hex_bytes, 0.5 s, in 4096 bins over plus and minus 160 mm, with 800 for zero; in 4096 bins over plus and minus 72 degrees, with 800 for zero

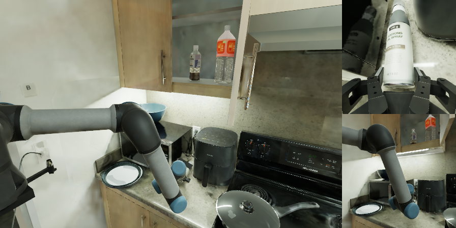R 62 737 943, 8 73 68, 85 30 -43, 50. Camera 788, 0 30 95, 100 0 0

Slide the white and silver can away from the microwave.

4BC8115A468581173EE15
